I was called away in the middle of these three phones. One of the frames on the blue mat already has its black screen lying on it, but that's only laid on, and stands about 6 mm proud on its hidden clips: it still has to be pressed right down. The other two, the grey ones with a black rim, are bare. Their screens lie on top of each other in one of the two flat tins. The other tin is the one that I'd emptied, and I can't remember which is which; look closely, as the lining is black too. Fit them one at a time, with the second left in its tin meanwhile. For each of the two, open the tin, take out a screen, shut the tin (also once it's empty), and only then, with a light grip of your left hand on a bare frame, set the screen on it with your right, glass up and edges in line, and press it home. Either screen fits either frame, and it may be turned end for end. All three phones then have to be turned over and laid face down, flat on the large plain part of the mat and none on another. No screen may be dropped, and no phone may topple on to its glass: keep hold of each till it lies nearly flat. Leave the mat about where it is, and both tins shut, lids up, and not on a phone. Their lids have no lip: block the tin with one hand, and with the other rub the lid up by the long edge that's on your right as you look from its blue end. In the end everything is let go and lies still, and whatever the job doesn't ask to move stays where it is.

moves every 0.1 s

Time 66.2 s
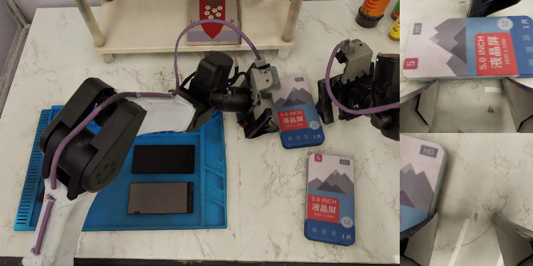C563 R567673356473565571593499537076 L534672349593535510511499401085

R496481500 L501501498
R495478500 L501501498
R493475499 L501501498
R491473498499499507500 L499499498
R489472497498499513500 L497497497
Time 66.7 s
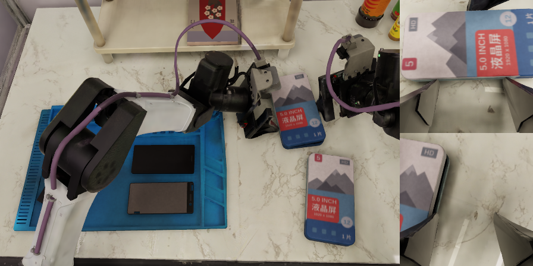C563 R567669356473564572593499536076 L534672349593535510511499401085

R484471493497498518500 L495497497
R480470488497497521500 L492497497
R474472482496498525500 L488497496
R470476476495499526500 L484497495
R468488469492503524500 L481498495
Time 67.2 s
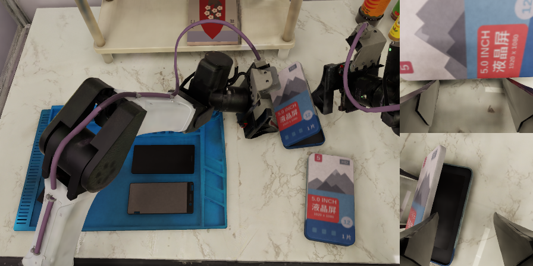C563 R558660353459557571591520536076 L534672349593534510511500401085

R471497467490508519500 L477498494
R480497473492515510500 L476498494
R489491482496521503500 L476498494
R494490493499524498500 L479498495
R498493501500526496500 L480497497
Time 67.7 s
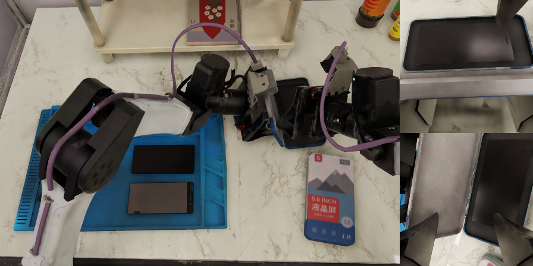C563 R541661338452559564587539530076 L533672348594534509510500400085

R503499509501524495500 L482497498
R505503512502521495500 L483497498
R508504512502515495500 L485497498
R511503511502511496500 L487497498499498503500
R514503510502509496500 L490498497499498502500
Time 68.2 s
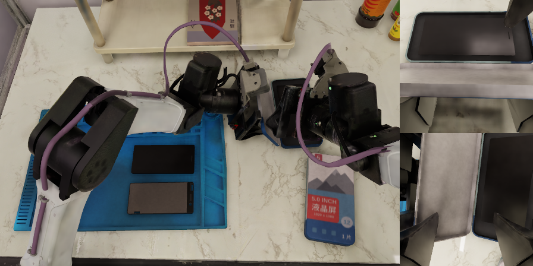C563 R536660338463561570591537517076 L529672348594534509510499400085

R515503510502508496500 L494497498
R516503510502507496500 L496497499
R517503511502507496500 L498497501
R517503510502507496500 L499498501
R515502508501506496500 L500498502
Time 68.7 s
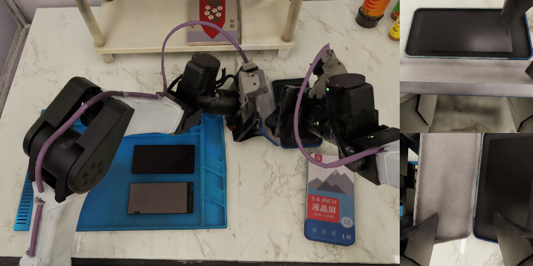C563 R536661339464560571592536516076 L528672347593536509510499401085

R513501506501505497500 L500498501
R511500504501503498500 L500498501
R508499503 L501497501
R504499501 L501498500
L501498500
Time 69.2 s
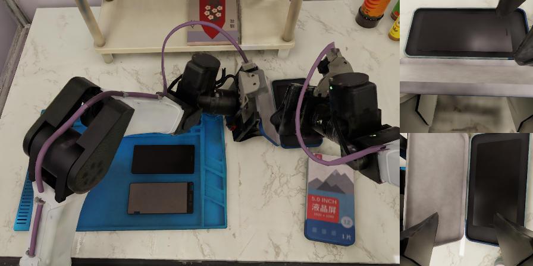C563 R539661340468561573593535512076 L528672347593536509510499401085

L501498500
L501498500
R502500500502500495500 L501498500
R505500502504501491500 L501498500
R513501504507504482500 L501498500
R518502506511506475500 L501498500
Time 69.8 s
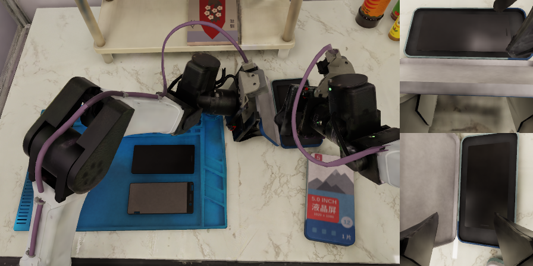C563 R542662341476561575596525510076 L528672347593536509510499401085

R517504505511506474500 L501498500
R517506506511506476500 L501498500
R513508506508505483500 L501498501
R508512505506504489500
R502510504503502494500
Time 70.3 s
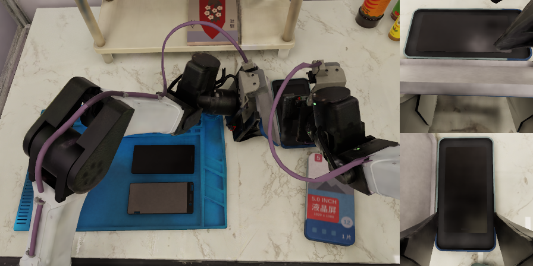C563 R547666341493558581600502507076 L528672347593535509510499401085

R499506503503501497500
R496501503
R496499502
R495500501
R495501499
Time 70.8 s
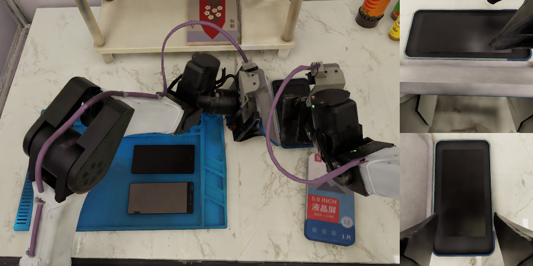C563 R547667343495556583600500506076 L528672347593535509510499401085

R495502499
R496502499
R498501499
R500500500
hold
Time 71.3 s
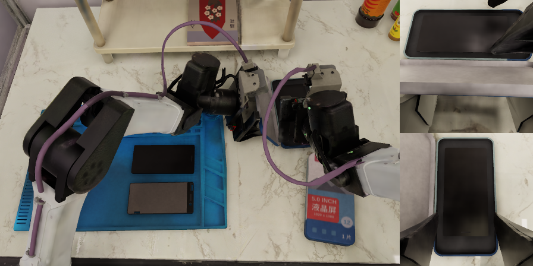C563 R546667342495556583600499506076 L528672347593535509510499401085

hold
R500501500
R500502500
R500505500
R500508499
R501511499
R500510499
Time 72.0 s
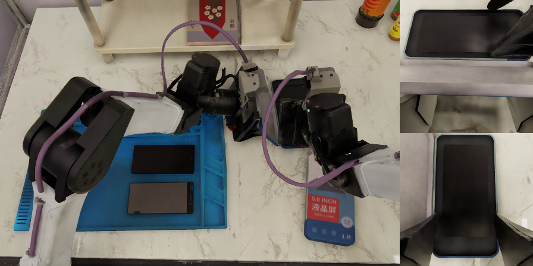C563 R547670342495556583600499506076 L528672347593535509510499401085

R500507501
R500504501
hold
hold
hold
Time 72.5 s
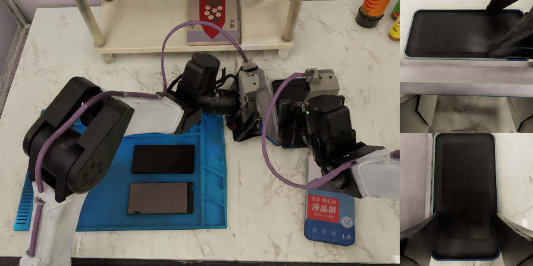C563 R547671342495556583600499506076 L528672347593535509510499401085

hold
hold
R500502499499499500494
R500502499499499500494
R500502499499499500480
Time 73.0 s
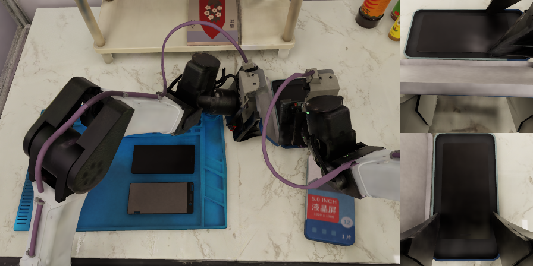C563 R547671342495555583600499506070 L528672347593535509510499401085

R500502499499499500484
R500502499499499500488
R499502499499499500489
R499502499499499500489
R499502499
hold
R500502499
R500501499
R500502499
R500501499
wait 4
R500501499
hold
hold
hold
R500499499 L500499500
R500497500501500500490 L500497500
R499491501502500501490 L499493500500501498500
R499484502504500502490 L499488500500501497500
R499473502504500502490 L499482501500502495500
R499462502504500502490 L500475501500502493500
R502451502502501501490 L499470502501503491500
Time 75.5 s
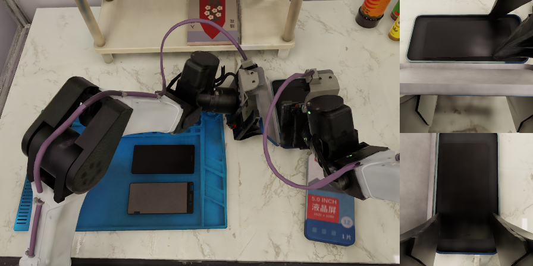C563 R546669340493558581600500509068 L528669347594532508509498400085

R504441505502502500490 L498467502501503491500
R519442510503502500490 L498467502501503491500
R535451510504502500490 L498468501500503491500
R552464508503503500490 L499470500501503491500
R555469508503502500490 L499472500501503492500
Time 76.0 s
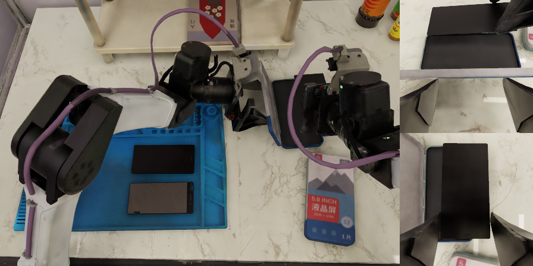C563 R557657341495560580600500506068 L528660349597524506507499400085

R546469509505500500490 L499477499501503493500
R537467510507498500490 L499482499500502495500
R524466511508497500490 L501488499500501497500
R516466513509497500490 L504491499
R508466514510498500490 L512493500
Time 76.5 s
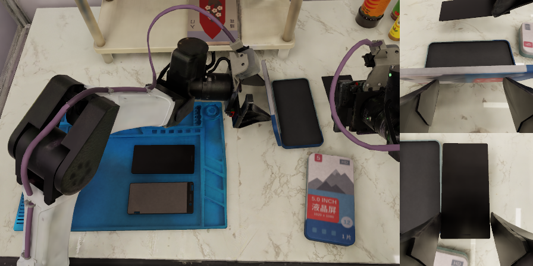C563 R570656340495564577600500506068 L528657349598520505505498400085

R504467514511499500490 L519495501
R503468514511500500490 L528500502
R503468514511501500490 L537510499498500502500
R504468514511502500490 L542526497496500504500
R505468514511502500490 L541539497494499507500
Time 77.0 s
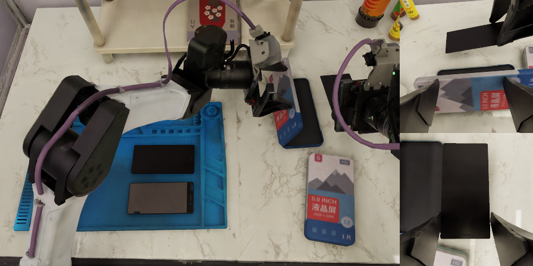C563 R570655341493562578600501509068 L540649351599514504503506400085

R505471513510502500490 L534548498492498509500
R504479510508502500490 L528550499492497510500
R502491506504501500490 L519550499492497510500
R501498504 L512551498493497509500
R500500502 L505549497494497508500
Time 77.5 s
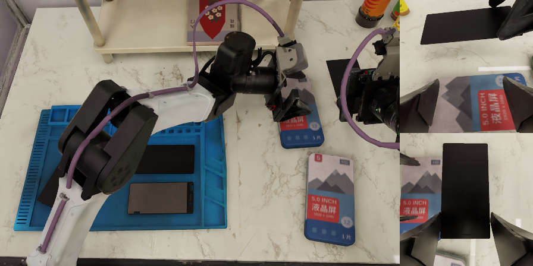C563 R571648343493556582600500508068 L550656351598519504504503400085

R500500502 L502547497494498508500
L501541497495498507500
L501535496496499506500
R500502501 L501531496496499505500
R500502500 L501529495497500505500
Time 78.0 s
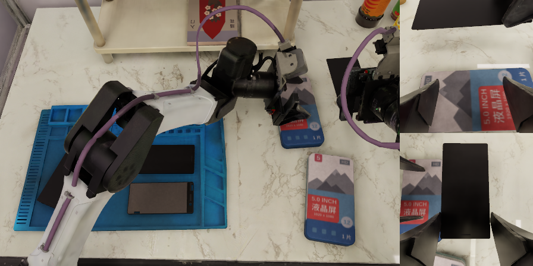C563 R571648344493556583600500508068 L550661352598521505505501400085

R500502500 L501529495497500505500
R500503500 L501529495497499505500
R500503500 L501527496497499505500
R500503500 L501522496497500504500
R500502500 L499508497499500502500
L498492500502500500500
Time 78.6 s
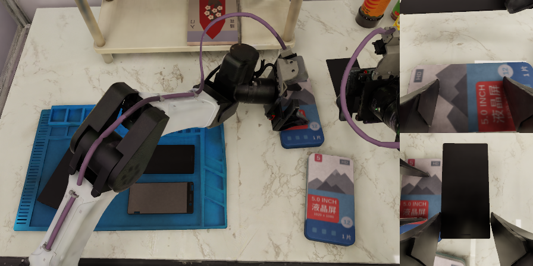C563 R571648344493556583600500508068 L550666351597524505505499400085

L484485499
L470480498
L450478498503499501500
L436474500503499502500
R495501499499497499490 L424475507505498505500
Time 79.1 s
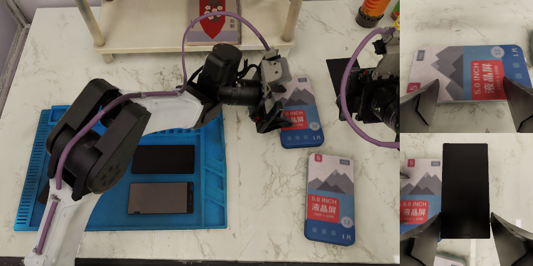C563 R571648344493556583600500508068 L541665349596527505506499400085

R490502498499494499490 L418479509506498508500
R475504494497486498490 L415486499505500512500
R461508489496477497490 L413494489503501515500
R441511480494465496490 L412499476501503516500
R427514471493456495490 L412502467499504516500
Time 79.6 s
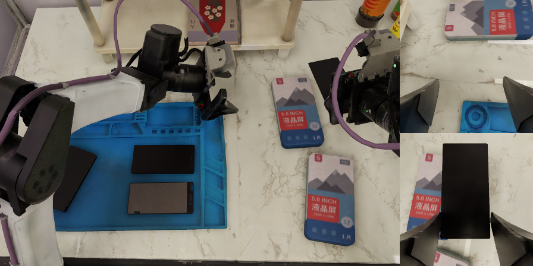C563 R561648343480557580596498526068 L507657354591540515513508401085

R420515460492450495490 L413504456497505514500
R419514453493447496490 L416504447496506513500
R422513445494445497490 L421505436494506511500
R424511439494444499490 L427504429493507509500
R429509433495444501490 L434503421492508507500
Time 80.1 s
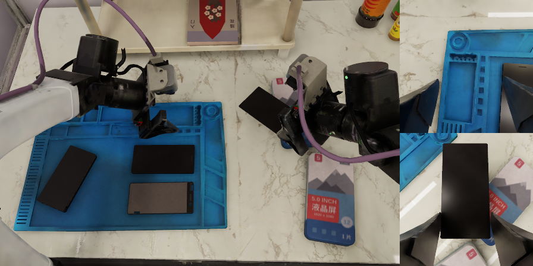C563 R536651331444561556569496573068 L478656342583553515511510401085

R433506428496444503490 L440502416491508505500
R441503426496448505490 L449502410490508502500
R447501425497451506490 L456501405489508499500
R451506432497461507490 L469501407489508496500
R453511439498470507490 L478501410490507494500
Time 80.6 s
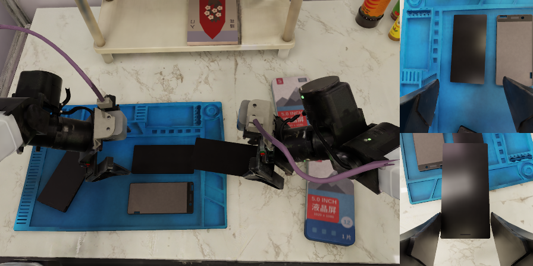C563 R511650309419557514514496599068 L454654315579561510506508400085

R457519452498482506490 L494512428493506493500
R462527463499492505490 L505522445497505493500
R469529474497499504490 L513527465499504493500
R473527484498503502490 L513527481501502494500
R477521492498504501490 L512522493503501494500
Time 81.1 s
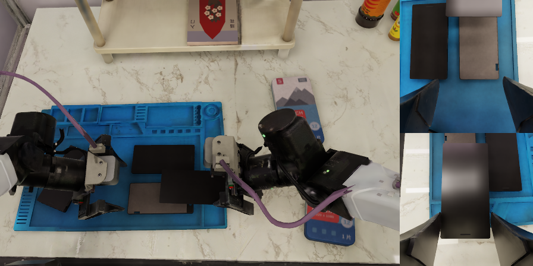C563 R496657299415552505503495600068 L453662302580560507502508400085

R481518494498502500490 L511519495502500494500
R487516493496501499490 L509516493499500494500
R491514493496500498490 L509514491496500494500
R493509493496499499490 L508511488494500494500
R493504493497499499490 L508509485493500494500
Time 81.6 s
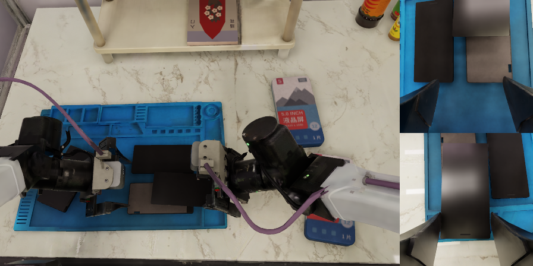C563 R492662299415553506504496600067 L454666305580559510501516401085

R494501493 L508506483493500494500
R496501492 L507505482492500494500
R497502492 L507505482491500494500
R498503492 L507505481491500494500
R499503492 L506505483492500495500
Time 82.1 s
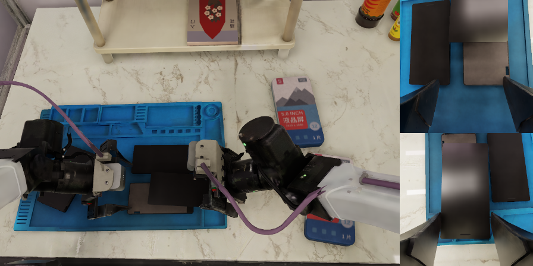C563 R491661299415553505504497600067 L455668303581557509502513401085

R500503494 L505502487494500497500
R501503497 L503500493496500498500
R502503498 L501499497
R502503498
R502503498
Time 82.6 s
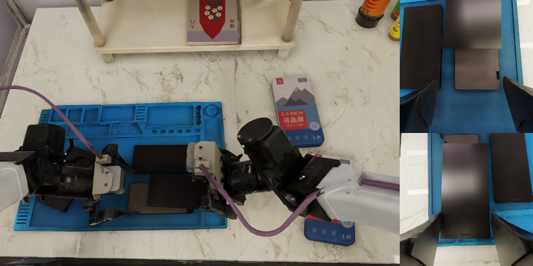C563 R490662298415553504504498600067 L456668300583555507502509400085

R502502498
R502502498
R502502498 L499500502
R502502498 L499500502
R502502498 L499500502
R502502499 L499500502
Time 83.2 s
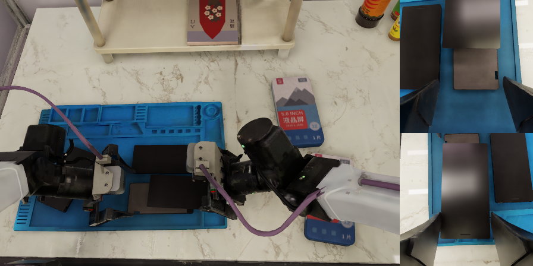C563 R490662298415553504504498600067 L456668300583555506502508400085

R501502499 L499500502
L499500502
L499500502
R499502499 L499503502500500501500
R497502499 L500505501498501501500
R492504499500499499490 L500505501
R487506500499499499490 L499503502
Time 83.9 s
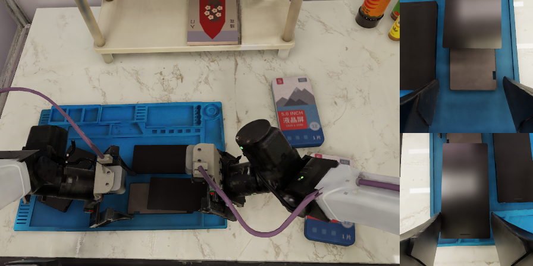C563 R490663297416554502503499600067 L456670299583555504502504400085

R483506501499499499490 L499499504
R479501505 L499498505503501501500
R480495507502500501490 L499498505503501501500
R483492508502500502490 L499498505503501501500
R487491509503501502490 L499499504
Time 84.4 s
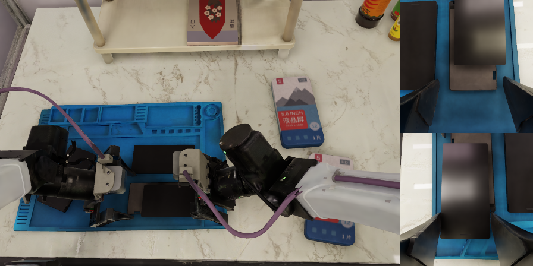C563 R486667296418557499500502600067 L456670299583555504501505400085

R491492508502501502490 L499501502501501501500
R493493506 L500505499498501500500
R493493506 L500508497495500500500
R493493506 L500509496495500500500
R493493506 L500507497496500500500
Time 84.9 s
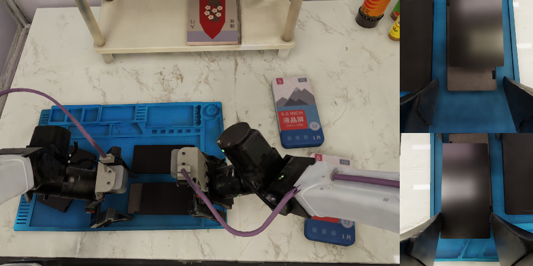C563 R485666296418557500501501600067 L456671299583556501501501400085

R495494505 L499504499
R497496503 L500502499
R499498501 L500501500
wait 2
R498499501
R497499501
R493500501501499501490
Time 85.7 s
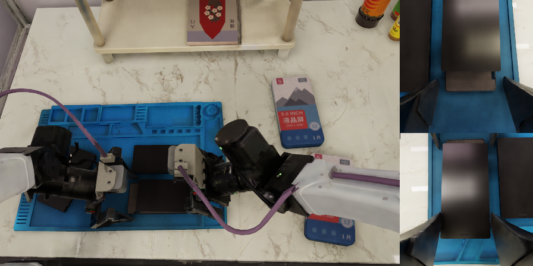C563 R484665298417556501501500600067 L456672298583555500501499400085

R491501501
R489502502
R487501503501498501490
R487499504
R487499504
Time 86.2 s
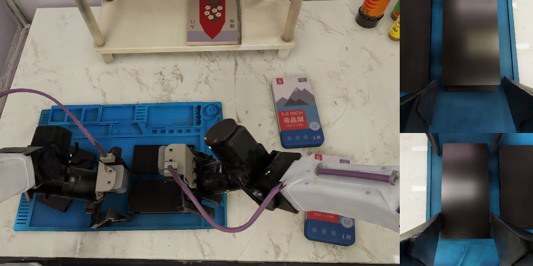C563 R479666298417556499499500600067 L456672298583555500501499400085

R490499503
R493500502
R496500502
R498499501
R498499501
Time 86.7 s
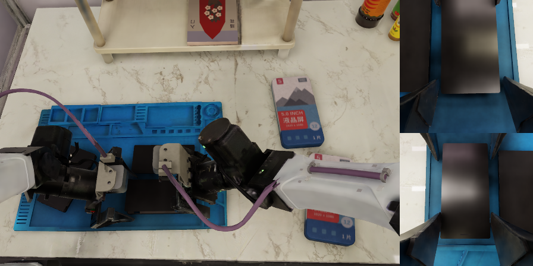C563 R478666298417556499499500600067 L456672298583555500501499400085

R498499501
R498499501
R499499502
R499499501
hold
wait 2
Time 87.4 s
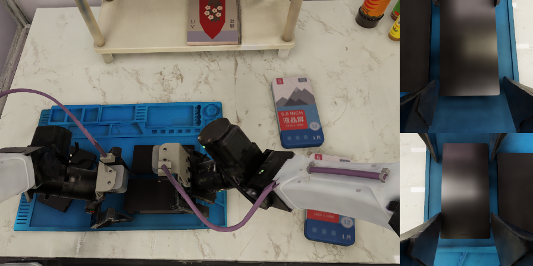C563 R477666299417555499499499600067 L456672298583555500501499400085

hold
hold
L499501499499500500495
R501502500 L500501499499500500495
R501503500499499499490 L500501499499500501495
R501505499 L499501500500500501495
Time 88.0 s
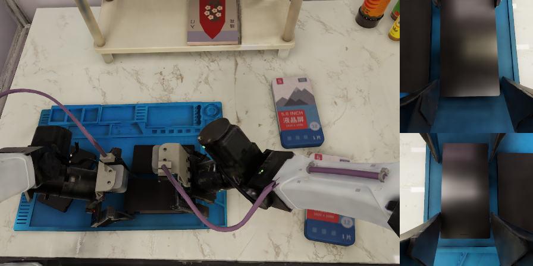C563 R477666299417555499499499600067 L456672298584555500501499400081

R501505499 L499501500500500501495
R501503499 L499501500500500501495
L499501500500500501495
L499501500500500501495
L499501500500500501495
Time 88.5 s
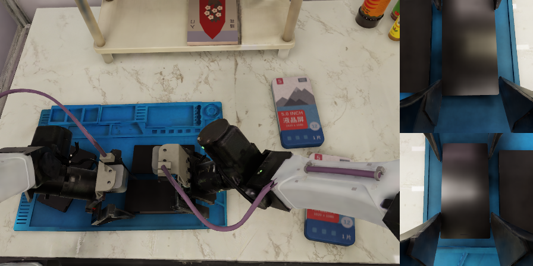C563 R477667299417556499499500600067 L456672299584555500501499400073

L499501500500500501495
L499501500500500501495
hold
R501502500
R501503499499500499490
R501504499
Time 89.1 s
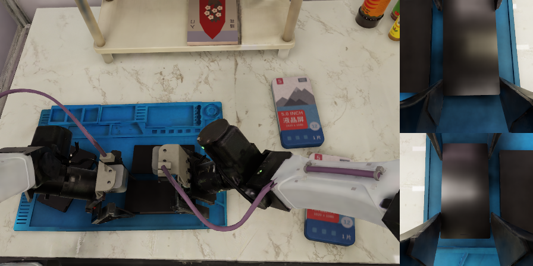C563 R477667298417556498499501600067 L456672299584555500501499400069

R501505498
R501504499
R501503499
R501502499499499499514
R501502499499499499514
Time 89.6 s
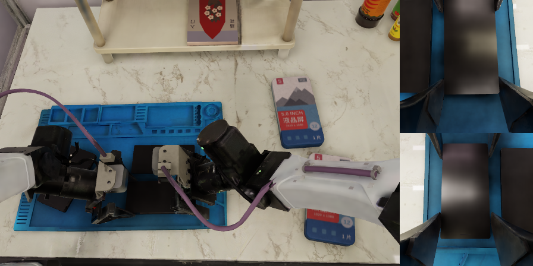C563 R477668298417556498498501600074 L456672299584555500501499400069

R501501499499499500512
hold
hold
hold
hold
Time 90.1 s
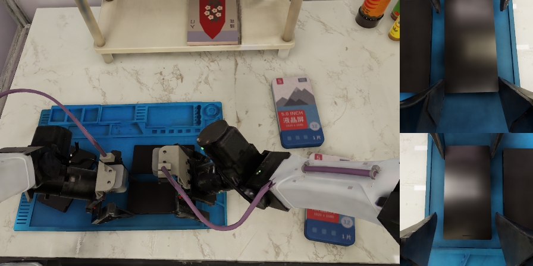C563 R477668298417556497497502600080 L456672299584555500501499400069

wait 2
R500498501
R500496501501501500500
R499489502502501502500
R499483502503501503500
R497478504500505501494
R496472505497509500494
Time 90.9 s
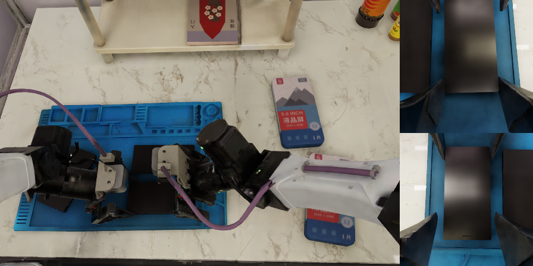C563 R477667298417556497498502600077 L456672299584555500501499400069

R494474506490516494485
R494479507484523489489
R496489505477529483480
R500501500472532479487
R507513496469536474478
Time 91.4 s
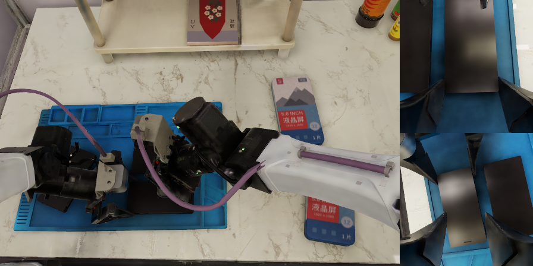C563 R471658303423563505522519596050 L456672299584555500501499400069

R513521493468539470486
R518520490470543468476
R519513489473545468485
R523508489479546469476
R526505490483545469486
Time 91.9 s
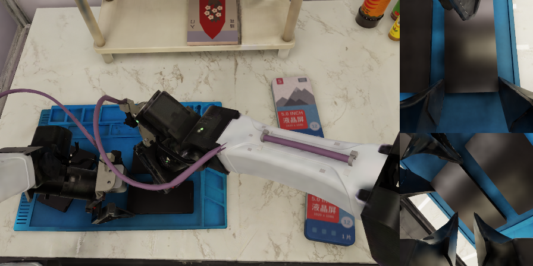C563 R471660302449585510567532567016 L456672299584555500501499400069

R529506490487542471480
R528507492489538472489
R526513493492529476495
R523516494494521480500
R521516494496514484500
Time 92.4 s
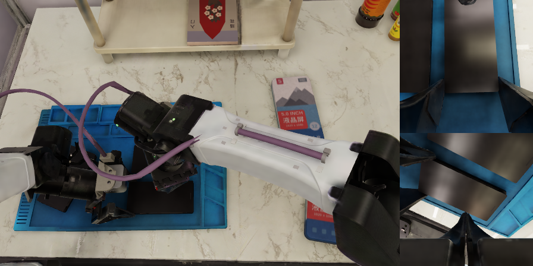C563 R475661301473596512591521536000 L456672299584555500501499400069

R517512494498509488500
R512506496501506492500
R509503497502504494500
R508502498502503494500
R508502498502503494500
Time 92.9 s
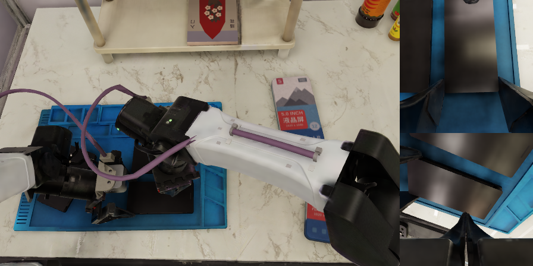C563 R476663300478597510593518532000 L456672299584555500501499400069

R508502498502503494500
R508502498502503495500
R507502498502502495500
R505502499501501497500
R504501500
